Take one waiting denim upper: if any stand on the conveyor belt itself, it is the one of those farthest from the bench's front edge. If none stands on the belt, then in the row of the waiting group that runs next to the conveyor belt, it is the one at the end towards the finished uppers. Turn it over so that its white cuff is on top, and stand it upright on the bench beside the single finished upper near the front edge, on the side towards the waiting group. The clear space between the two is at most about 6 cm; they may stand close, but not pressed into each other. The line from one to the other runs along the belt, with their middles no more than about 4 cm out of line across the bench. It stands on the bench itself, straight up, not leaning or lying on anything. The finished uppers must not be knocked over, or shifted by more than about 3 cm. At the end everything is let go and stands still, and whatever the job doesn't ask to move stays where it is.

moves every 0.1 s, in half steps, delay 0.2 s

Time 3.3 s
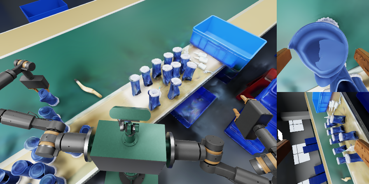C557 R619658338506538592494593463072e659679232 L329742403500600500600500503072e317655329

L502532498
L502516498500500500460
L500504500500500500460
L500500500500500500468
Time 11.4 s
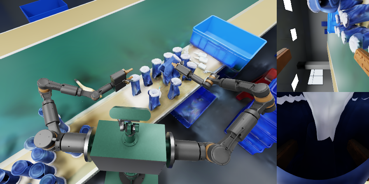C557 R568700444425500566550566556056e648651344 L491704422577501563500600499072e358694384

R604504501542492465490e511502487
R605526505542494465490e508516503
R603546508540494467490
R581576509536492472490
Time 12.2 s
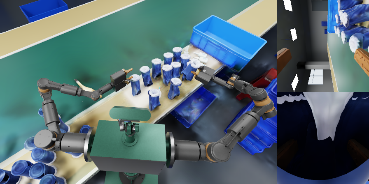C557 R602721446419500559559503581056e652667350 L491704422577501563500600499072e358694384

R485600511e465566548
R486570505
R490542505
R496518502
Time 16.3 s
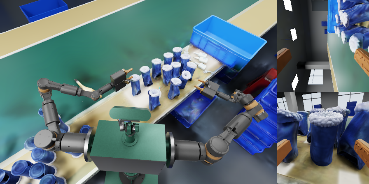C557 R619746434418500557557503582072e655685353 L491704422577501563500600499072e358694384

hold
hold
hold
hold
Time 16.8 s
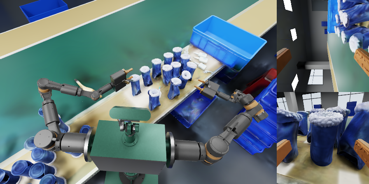C557 R619746434418500557557503582072e655685353 L491704422577501563500600499072e358694384

done
